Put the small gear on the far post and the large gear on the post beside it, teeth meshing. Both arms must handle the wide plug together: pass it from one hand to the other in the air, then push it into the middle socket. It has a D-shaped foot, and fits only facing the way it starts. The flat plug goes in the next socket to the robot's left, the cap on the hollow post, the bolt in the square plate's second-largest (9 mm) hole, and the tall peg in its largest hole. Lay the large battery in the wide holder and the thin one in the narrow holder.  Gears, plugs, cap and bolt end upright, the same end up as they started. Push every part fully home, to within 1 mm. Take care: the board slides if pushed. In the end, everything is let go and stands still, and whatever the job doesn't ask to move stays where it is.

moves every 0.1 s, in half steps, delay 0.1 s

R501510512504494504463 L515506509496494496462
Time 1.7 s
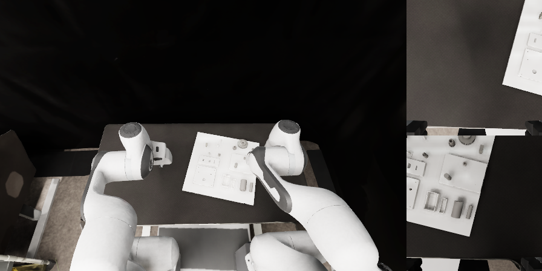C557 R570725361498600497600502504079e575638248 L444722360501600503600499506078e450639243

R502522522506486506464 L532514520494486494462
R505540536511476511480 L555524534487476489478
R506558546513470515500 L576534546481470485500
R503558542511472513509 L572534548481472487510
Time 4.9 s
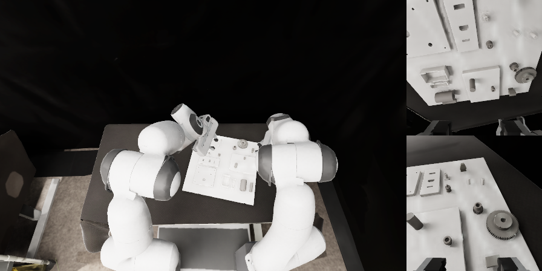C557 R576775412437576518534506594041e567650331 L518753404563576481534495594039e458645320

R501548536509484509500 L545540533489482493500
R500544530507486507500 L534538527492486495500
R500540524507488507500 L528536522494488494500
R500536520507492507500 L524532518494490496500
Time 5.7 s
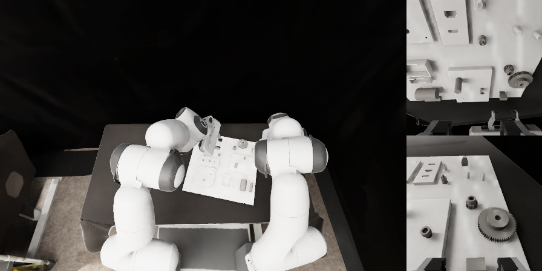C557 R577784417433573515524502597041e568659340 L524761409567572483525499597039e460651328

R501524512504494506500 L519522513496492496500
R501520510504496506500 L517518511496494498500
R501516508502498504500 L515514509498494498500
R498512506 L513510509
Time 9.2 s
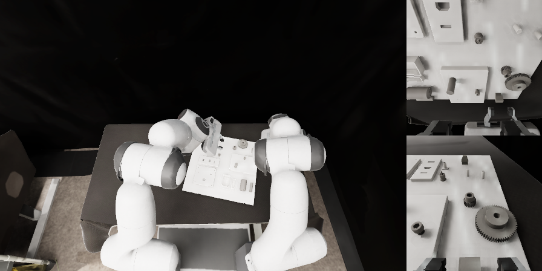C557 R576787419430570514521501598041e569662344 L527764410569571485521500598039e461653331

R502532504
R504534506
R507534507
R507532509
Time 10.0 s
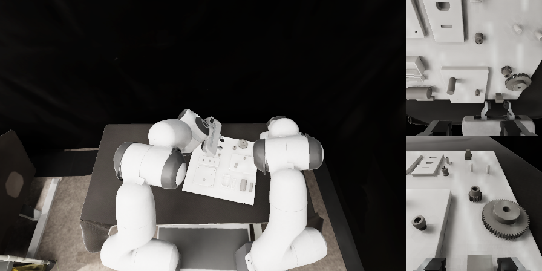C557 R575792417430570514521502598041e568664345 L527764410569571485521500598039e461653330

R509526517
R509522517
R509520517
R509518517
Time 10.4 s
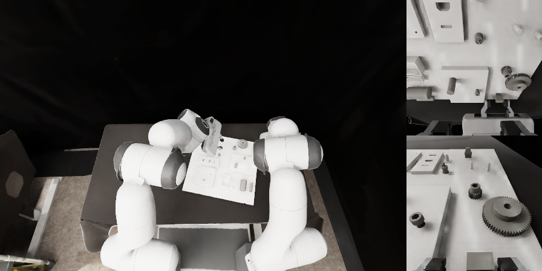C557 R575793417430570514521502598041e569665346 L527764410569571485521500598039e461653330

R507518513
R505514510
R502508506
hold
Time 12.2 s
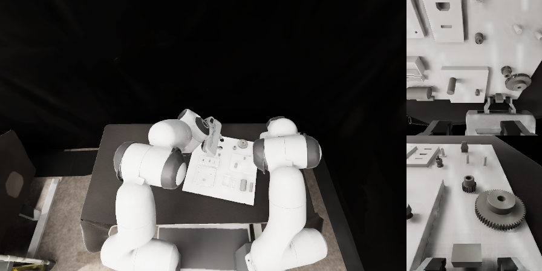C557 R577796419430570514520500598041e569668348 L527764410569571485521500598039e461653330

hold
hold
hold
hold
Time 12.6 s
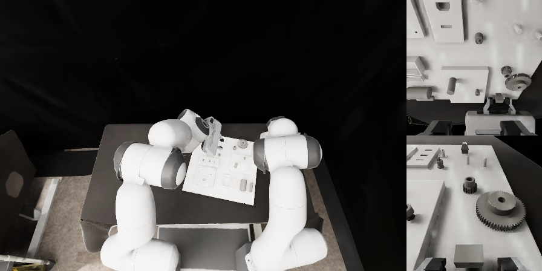C557 R577795419430570514521500598041e569667347 L527764410569571485521500598039e461653330

hold
R500502502500498500460
R500502502500498502460
R500502502500498502474
R500502502500498502481
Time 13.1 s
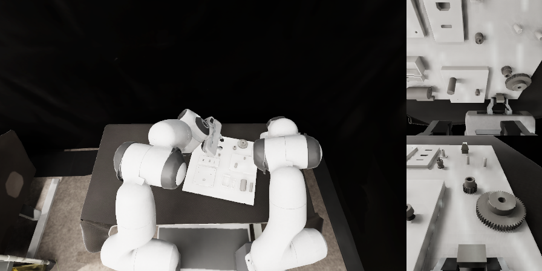C557 R577795419430570514521500598020e569667347 L527764410569571485521500598039e461653330

R500502502500498502481
R500502502500498502481
R498502502
hold
R490486499
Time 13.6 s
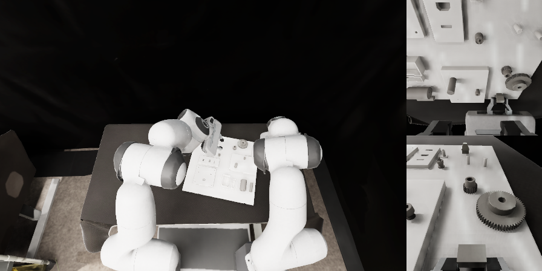C557 R577795419430570514520500598020e569667347 L527764410569571485522500598039e461653330

R480470496
R457458489
R434448479
R423446470
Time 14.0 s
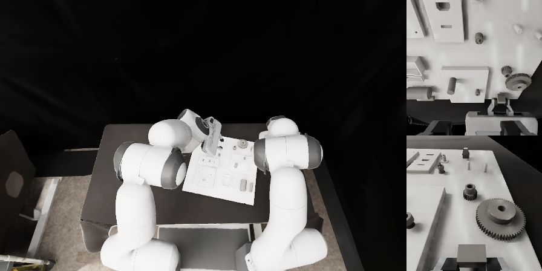C557 R574793419429569514519499598020e569666346 L527764410569571485522500598039e461653330

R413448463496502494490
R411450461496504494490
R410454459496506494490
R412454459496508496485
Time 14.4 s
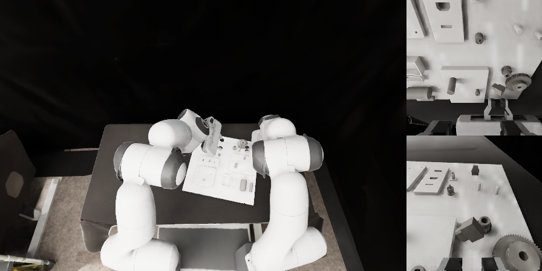C557 R561787416428569512516499599008e565659341 L527764410569571485522500598039e461653330

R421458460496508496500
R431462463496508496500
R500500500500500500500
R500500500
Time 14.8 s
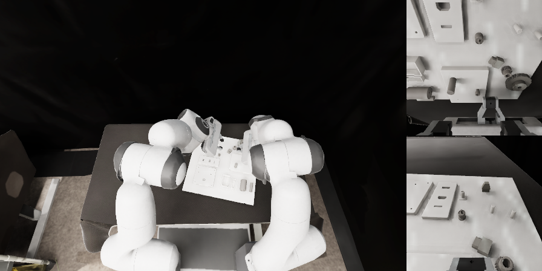C557 R550782413428569512515499599000e562654336 L527764410569571485522500598039e461653330

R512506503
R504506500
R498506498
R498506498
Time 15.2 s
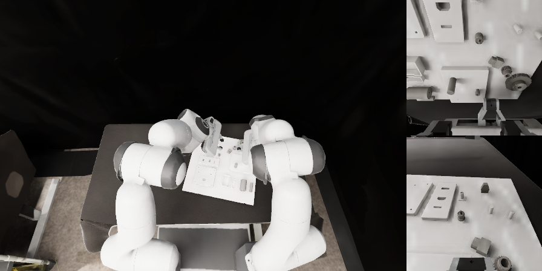C557 R551781413428569512516499599000e563654335 L527764410569571485522500598039e461653330

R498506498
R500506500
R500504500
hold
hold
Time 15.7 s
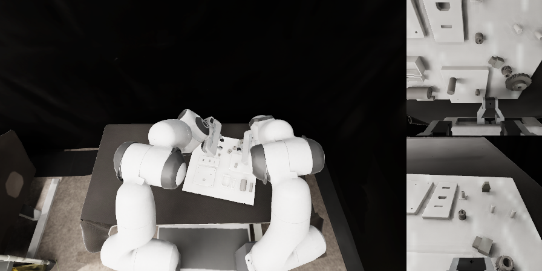C557 R551782413428569512516499599000e563654336 L527764410569571485522500598039e461653330

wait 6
R500500502500508494533 L480498506
R500500502497514490533 L461496509
R500500502495528482527 L433494515
R500500500492540477505 L413490517
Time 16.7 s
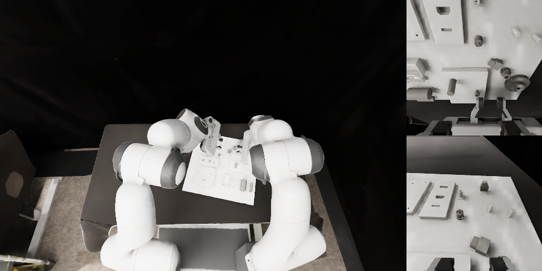C557 R550782414430570514518499598031e562654335 L525764411569570485521500598039e460653331

R498496496488546473500 L403486518
R495490492486550471500 L401484516
R495486490484550473500 L403484514
R497484490484552473500 L407486513
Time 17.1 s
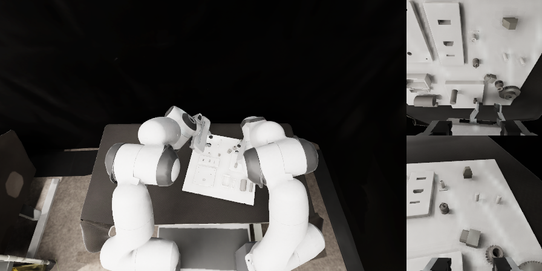C557 R550784416444580523537499593033e557654334 L510763415570570485521500598039e455653331

R497484490484552475500 L411488513
R499486492482552477500 L415488513
R497486492480552478500 L443490509
R499488492478552478500 L470494502
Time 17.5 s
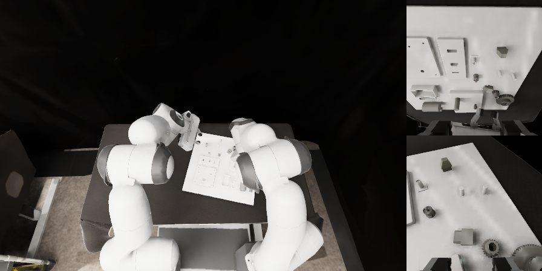C557 R549784416461588527557500582033e551653331 L497761417570570485521500598039e451652330

R500490494478552478500 L492496499
R500492496478552478500 L504498496
R502496498476552478500 L504498498
R502500500476552478500 L504498498
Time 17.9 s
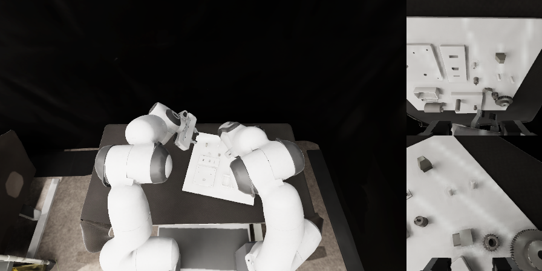C557 R547782416476594524575502566033e546653329 L494761418570570485521500598039e450652330

R502500500474552480500 L504498498
R500502502474552482500
R500504504473552484500
R499504510473552486500
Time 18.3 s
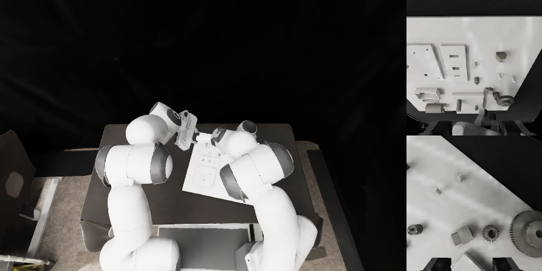C557 R546782416489598515588502547033e539655326 L494760417569570485522500598039e450652330

R499508512473552486500
R499512512471552488500
R499516512471552488500
R499518512471552488500
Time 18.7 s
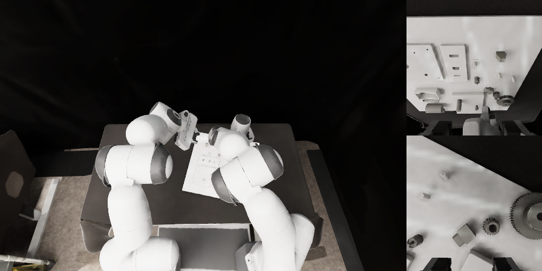C557 R544783417495600503597504525033e533659326 L494760417569571485522500597039e450652330

R499520514469552490500
R499520514469550492500
R499522514469550494500
R503522514470550496500
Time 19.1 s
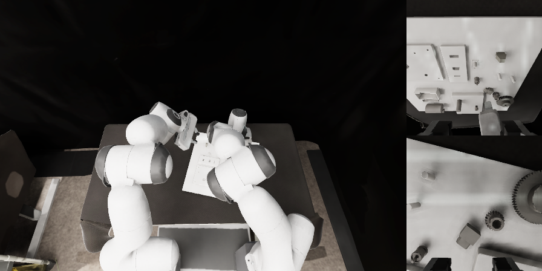C557 R542785417496599488600504501033e530665329 L494760418569571485522500598039e450652330

R505522514470552498500
R503522514470550500500
R501518514478538500500
R497518514478540504500
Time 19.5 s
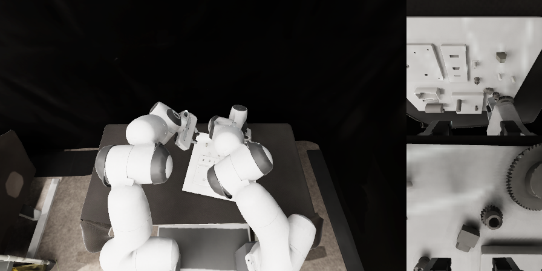C557 R542787418492597475598502478033e530670334 L494760417569571485522500598039e450652330

R493520513477544508500
R491518511475550510500
R493516513473552512500
R495512512477546512500
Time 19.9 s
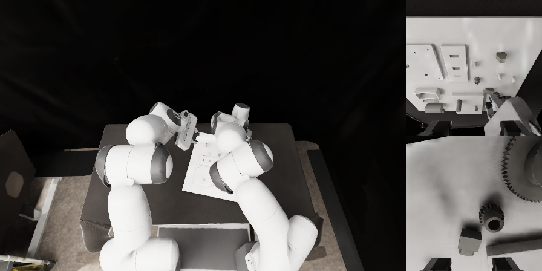C557 R541790418484593466592501460033e533674339 L494760417569571485522500598039e450652330

R495510512481540512500
R495506510487528509500
R495502508492520505500
R495500508494512502500
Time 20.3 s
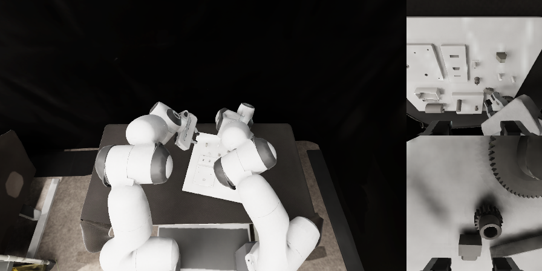C557 R542791419474589462584502446033e536676343 L494760417569571485522500598039e450652330

R494498506496510502500
R494498506498508502500
R496500506498508502500
R498500506498508502500
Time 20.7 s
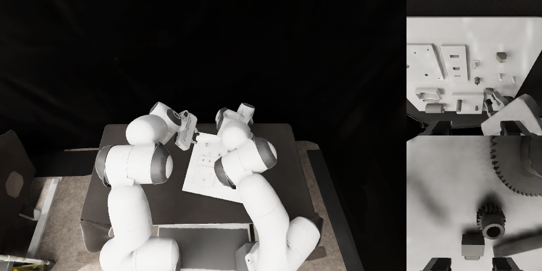C557 R541791419473588461583501444033e537677343 L494760417569571484522500598039e450652330

R500498504
hold
hold
hold
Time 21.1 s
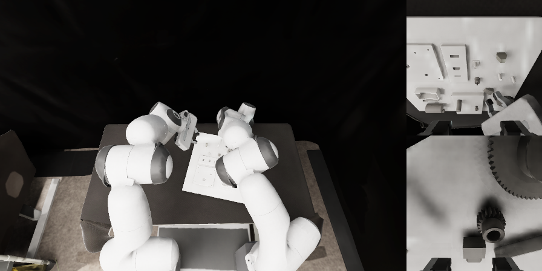C557 R541791420471588462581501442033e538677344 L494760417569571485522500598039e450652330

hold
hold
hold
hold
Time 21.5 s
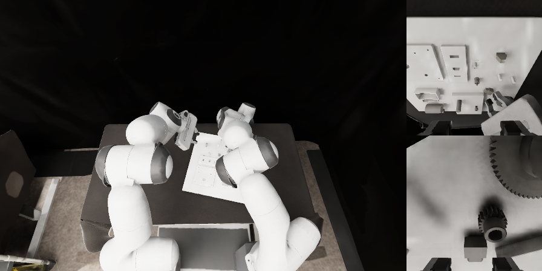C557 R541791420471588461581502442033e538677344 L494760417569571485522500598039e450652330

hold
R500504500
R500510500
R500512500
R500516500502498498500
R500520500
R502522502
R504524504
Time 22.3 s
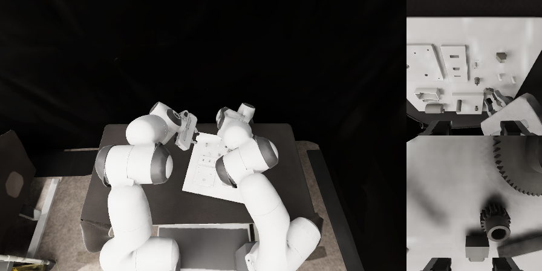C557 R540792419471587461582502442033e538677344 L494760417569571485522500598039e450651330

R506524504
R506522506
R505520508
R505520508
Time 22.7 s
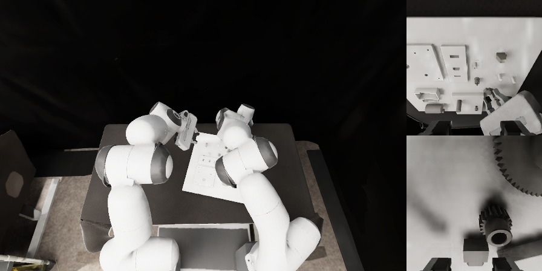C557 R540793419471587460582501442033e538678344 L494760417569571485522500598039e450651330

R505518508
R505516510
R505516510
R505514510
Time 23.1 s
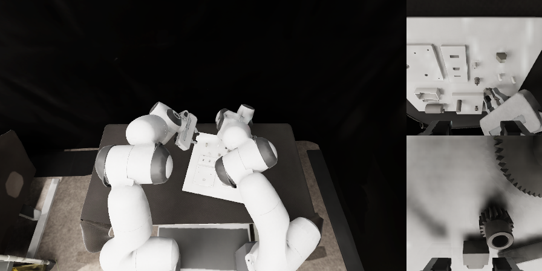C557 R540794419471587461582501442033e537678345 L494760417569571485522500598039e450651330

R505512508
R504510506
R502504504
hold
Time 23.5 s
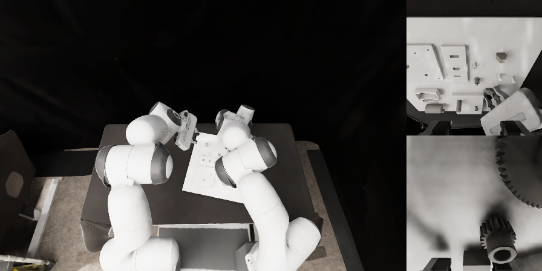C557 R540795420472588462581501442033e537679345 L494760417569571485522500598039e450651330

hold
hold
hold
hold
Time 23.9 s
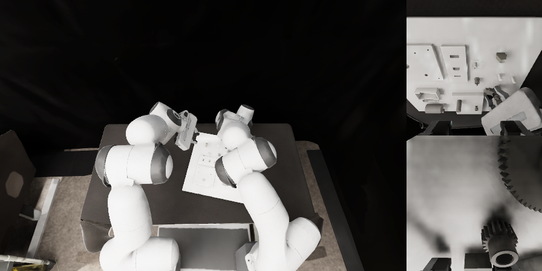C557 R540796420472588462582501442033e537680345 L494760417569571485522500598039e450651330

hold
R500500498500500502468
R500500498500500502468
R500500496500500500481
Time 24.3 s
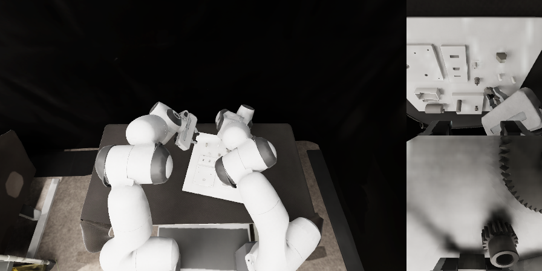C557 R540796420472588462582502443020e537680345 L494760417569571485522500598039e450651330

R500500496500500500481
R500500496500500500481
hold
hold
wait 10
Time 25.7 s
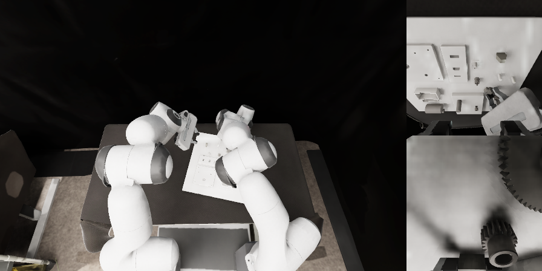C557 R541796420471588462582502443020e538679345 L494760417569571485522500598039e450651330

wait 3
R500474500
R500450500
R502432500504494496490
R504420500507486493490
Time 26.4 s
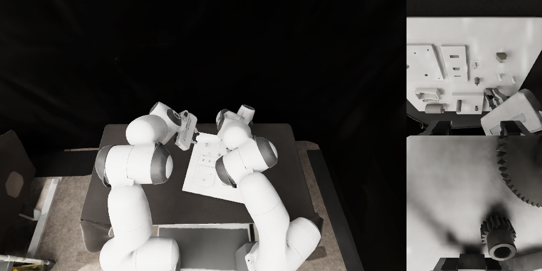C557 R540794420471588463582503443020e538678344 L494760417569571485522500598039e450651330

R510426495515476487490
R513436491523466484490
R517454487527460482490
R519466482529458482490
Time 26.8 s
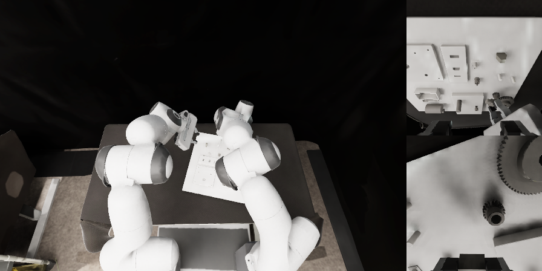C557 R540785420479592467588504452020e537671340 L494760417569571485522500598039e450651330

R522476480531458483490
R526482478531456485490
R528484476531456487490
R530484476531456489490
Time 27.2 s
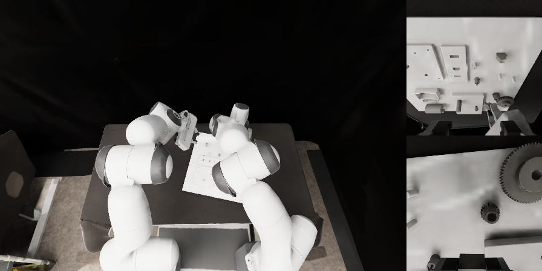C557 R542784418491598480596503473020e534665333 L494760417569571485522500598039e450651330

R530482476533458491490
R530480474534458493490
R530480472532458497490
R528480472532458499490
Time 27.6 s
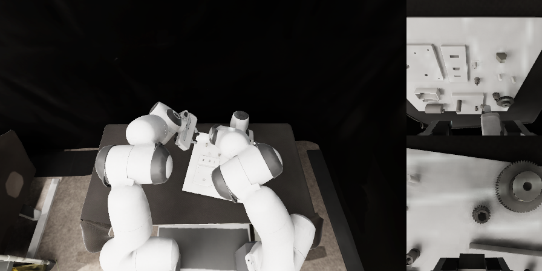C557 R546784415498600496600502495020e534659327 L494760417569571485522500598039e450651330

R524482472532458503490
R522484472533458507490
R522484472533458509490
R524482474531458512490
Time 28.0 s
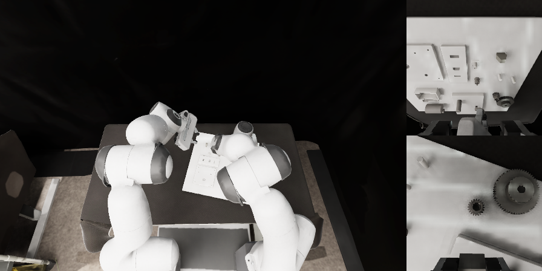C557 R549784410498599513598500517020e539654324 L494760417569571485522500598039e450651330

R526480476531458514490
R525480482529462514490
R519478490523470512490
R518480497521472512490
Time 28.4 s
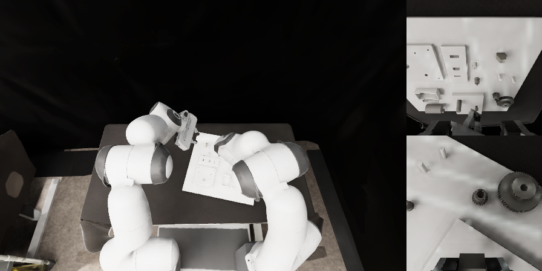C557 R553784405489596525593501537020e549650326 L494760417569571485522500598039e450651330

R510482501517478511490
R510486499521472512490
R512488499525466516490
R512488499530460522490
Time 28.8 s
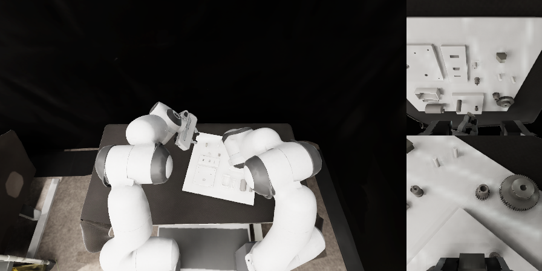C557 R556783401482593531587501549020e557648326 L494760417569571485522500598039e450651330

R514488501532456526490
R518484503534456529490
R520484500532458530490
R518482497533460531490
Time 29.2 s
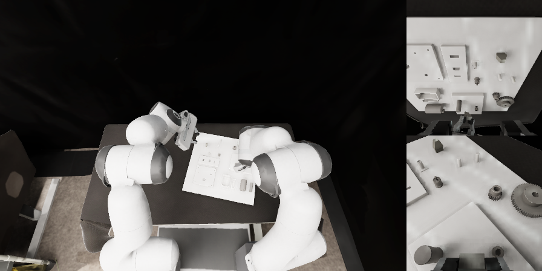C557 R558784398466587536574502567020e563646325 L494760417569571485522500598039e450651330

R516486495531460532490
R516490495529460532490
R516494497527458532490 L520502496
R516498497525458534490 L541506491
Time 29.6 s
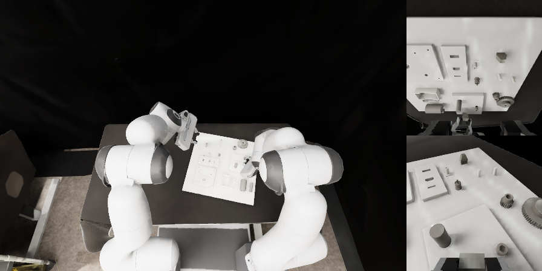C557 R560784394447576537559501581020e568645325 L494760417569571485522500598039e451651330

R516504499521458534490 L569508484
R516512501519456535490 L589512481
R514516505515456535490 L599512480
R515520511515458535490 L599512480
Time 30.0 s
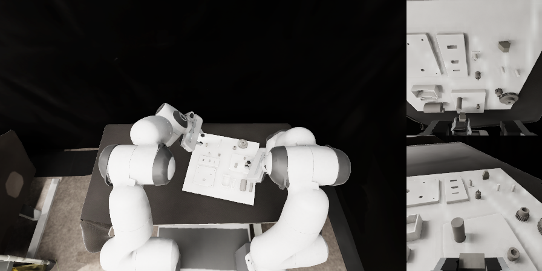C557 R561784391428562531540501592020e574646327 L503761415568571484524499597039e453651330

R514518519510470525490 L569510488496494498500
R514518521508476519490 L561510491494494498500
R512516521505480516490 L554512496494494498500
R510512519503480516490 L554512496496494498500
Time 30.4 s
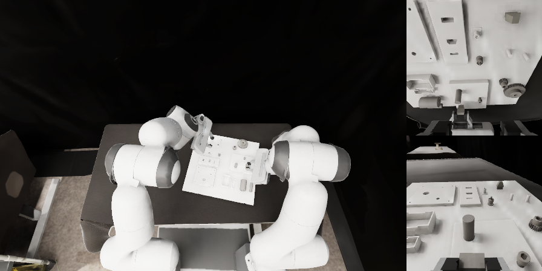C557 R562786390418552522526500596020e578651333 L514762412568572483525499597039e457651329

R512510519503486514490 L546512498496494498500
R514508519503490510490 L544512500496492498500
R516506519503494508490 L538512503496492498500
R514504519500494506490 L534510503496492496500
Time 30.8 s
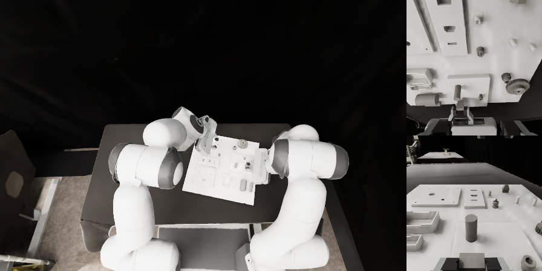C557 R561787390415549518521500598020e579653335 L520763410567572483525499597039e459652329

R514502519500496506490 L530510504494494496500
R514502519500496506490 L528510504494494496500
R513504515 L529508506496494498500
R511506511 L531508508496492498500
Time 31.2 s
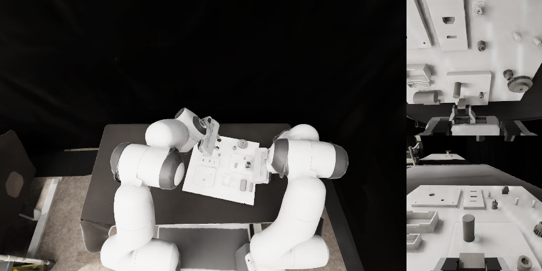C557 R562787391414547517519500598020e580655336 L523763409567572483525499597039e460652329

R504504506 L529508508496492496500
L525508508496492496500
R496498500 L517508511496494496500
R496496498 L513506511496494496500
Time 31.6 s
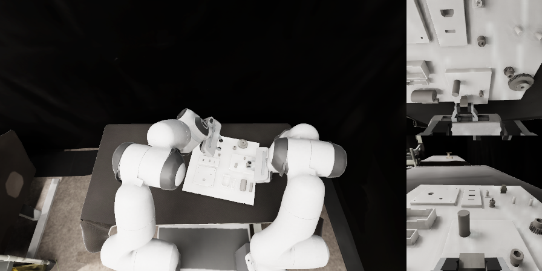C557 R564788393413546517519500598020e580656338 L526763409567572484525499597039e460652329

R496496498 L513506511496494496500
R496496498 L513506511496494496500
R496496498 L511506511496494498500
R496496498 L509504509
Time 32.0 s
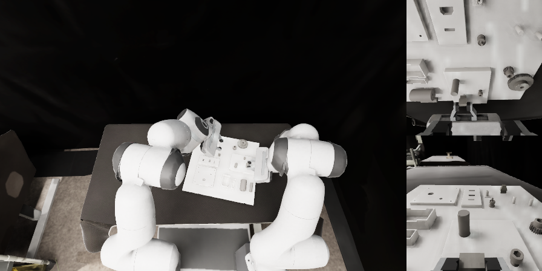C557 R564788393413546517519500598020e580656338 L526764409568571484523500597039e461653330

R496496498 L507502507
R496496498 L504500504
R498496498
R498496498
